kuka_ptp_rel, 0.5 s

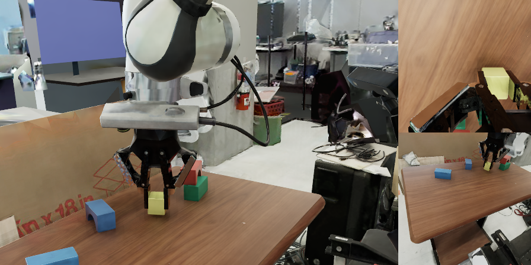R joints -5 37 2 -108 -5 145 62, 633 -32 26, 1 -1 -100, 88 48 0, 29. Camera 195 503 315, 54 -81 -24, -83 -55 0

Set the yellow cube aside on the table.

PTP_REL {A1 -0.06, A2 0.00, A3 0.08, A4 0.00, A5 -0.12, A6 -0.08, A7 0.05}
GRIP(0.4)
